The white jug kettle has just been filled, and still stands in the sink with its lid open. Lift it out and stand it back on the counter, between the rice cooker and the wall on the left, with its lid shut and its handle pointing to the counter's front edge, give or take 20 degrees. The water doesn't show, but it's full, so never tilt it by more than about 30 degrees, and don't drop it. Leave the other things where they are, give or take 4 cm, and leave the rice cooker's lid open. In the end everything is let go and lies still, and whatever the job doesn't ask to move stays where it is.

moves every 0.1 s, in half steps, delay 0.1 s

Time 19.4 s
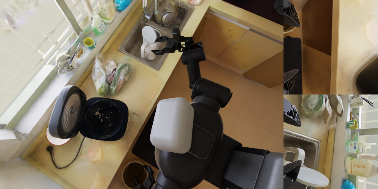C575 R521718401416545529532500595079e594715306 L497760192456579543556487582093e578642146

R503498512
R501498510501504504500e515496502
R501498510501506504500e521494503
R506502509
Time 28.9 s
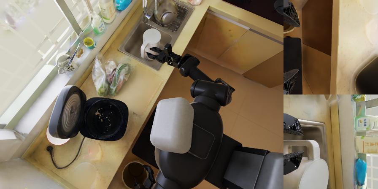C575 R515744408427537557562500579038e620703307 L497760192456579543556487582093e578642146

R485524508500498500500
R484524508
R483520513
R479514514
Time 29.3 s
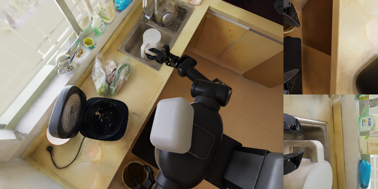C575 R513749409426537557561501579038e616705309 L497760192456579543556487582093e578642146

R486506510
R486504510
R484506512
R484504512
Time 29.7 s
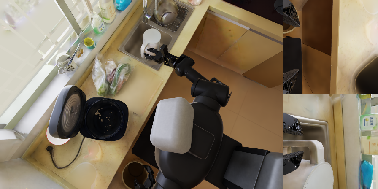C575 R510751411427537557561501579038e613706311 L497760192456579543556487582093e578642146

R486502512
R486504512
R486504510
R487502507
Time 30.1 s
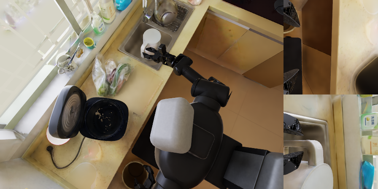C575 R507753413426537557561501579038e611707313 L497760192456579543556487582093e578642146

R490500509
R490500509
R490502509
R491502506
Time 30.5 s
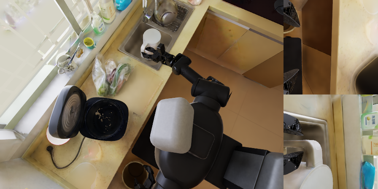C575 R505753414426537557561501579038e609708314 L497760192456579543556487582093e578642146

R491500506
R491500506
R491500506
R491502506
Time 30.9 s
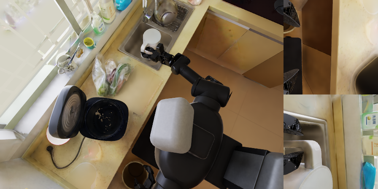C575 R504754415426537556561501579038e607708315 L497760192456579543556487582093e578642146

R492500508
R492500508
R492500508
R491502506
